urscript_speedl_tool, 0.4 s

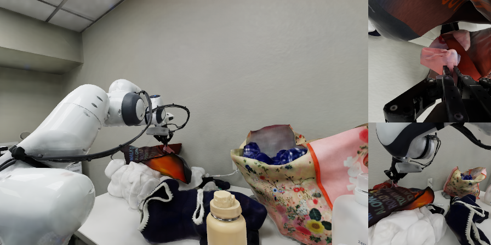R -132 158 1186, 7 86 50, -97 -5 23, 9. Camera 437, 0 2 100, 100 6 0

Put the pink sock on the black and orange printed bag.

speedl(in_tool([0.068, -0.002, 0.133, 0.00, 0.16, 0.01]), a=5)
rq_move(254)
